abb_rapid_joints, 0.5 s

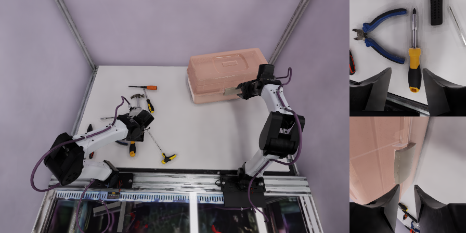R joints -9 96 76 -34 -9 66, 430 -314 166, 60 7 -80, -75 -28 -59, 26. L joints -40 75 43 -48 -30 -36, 203 234 74, 46 31 -83, 8 -95 -31, 57. Camera -205 -8 944, 52 2 -85, 3 -100 -1
T_ROB_R: MoveAbsJ [-9.4,96.5,76.1,-34.4,-9.2,66.0], vmax, fine, tool0;
T_ROB_R: g_MoveTo 26.2;
T_ROB_L: MoveAbsJ [-39.9,74.6,42.6,-47.9,-30.3,-36.2], vmax, fine, tool0;
T_ROB_L: g_MoveTo 57.0;

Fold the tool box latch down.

T_ROB_R: MoveAbsJ [-9.9,100.9,83.8,-41.6,-11.2,72.4], vmax, fine, tool0;
T_ROB_R: g_MoveTo 25.5;
T_ROB_L: g_MoveTo 57.5;
